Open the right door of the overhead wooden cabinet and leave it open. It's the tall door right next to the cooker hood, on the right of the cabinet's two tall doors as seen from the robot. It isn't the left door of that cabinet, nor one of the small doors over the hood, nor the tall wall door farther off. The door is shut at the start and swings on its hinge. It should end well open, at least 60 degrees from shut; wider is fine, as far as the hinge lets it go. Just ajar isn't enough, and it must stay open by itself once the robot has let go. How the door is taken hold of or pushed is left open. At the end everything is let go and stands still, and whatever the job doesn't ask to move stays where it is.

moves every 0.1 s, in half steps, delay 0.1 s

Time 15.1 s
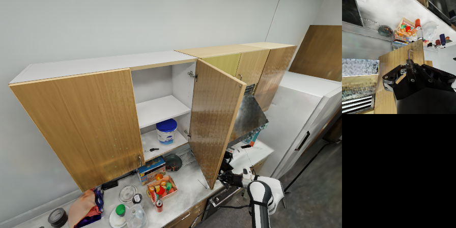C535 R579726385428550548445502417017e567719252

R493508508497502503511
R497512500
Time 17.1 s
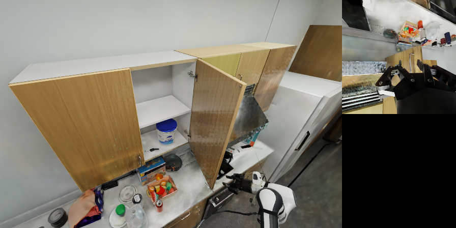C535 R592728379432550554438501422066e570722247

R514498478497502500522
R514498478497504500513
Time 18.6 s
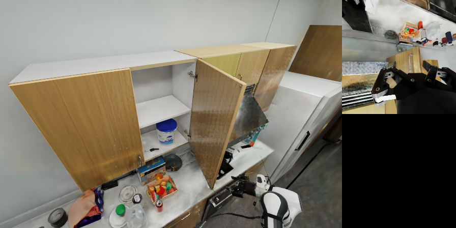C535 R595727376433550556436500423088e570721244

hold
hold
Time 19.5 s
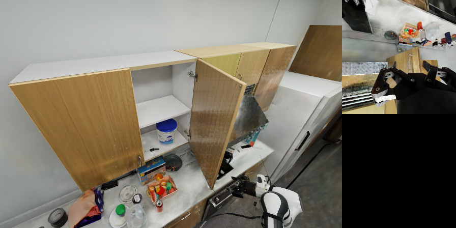C535 R595727375434550555436499423088e569721244

hold
hold
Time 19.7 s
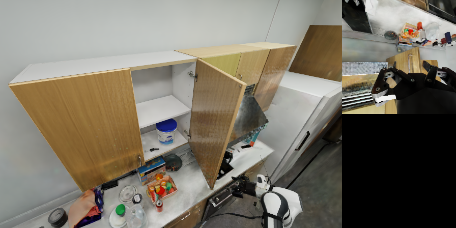C535 R595727375434551555436499423088e569721244

hold
hold
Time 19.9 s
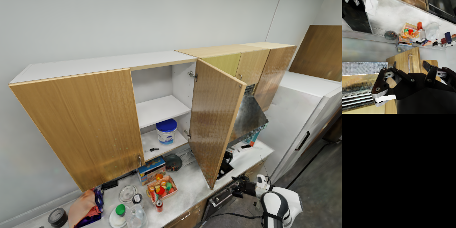C535 R595727375434551555436499423088e569721244

hold
hold
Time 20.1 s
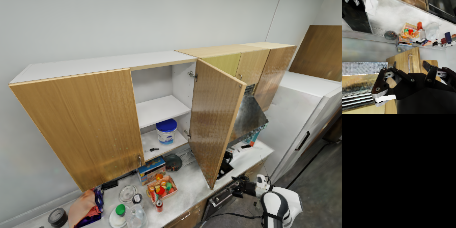C535 R595727375434551555436499423088e569721245

hold
hold
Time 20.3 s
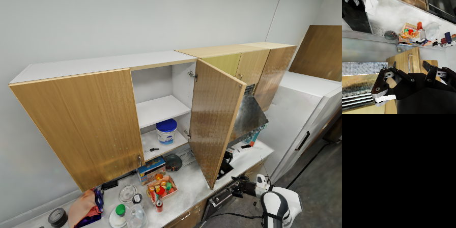C535 R595727375434551555436499423088e569721245

hold
hold
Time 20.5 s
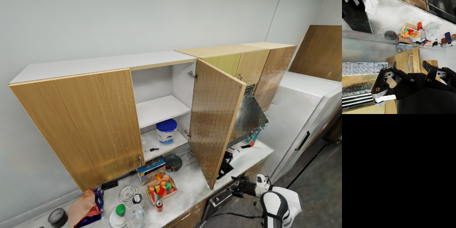C535 R595727375434551555436499423088e569721245

done
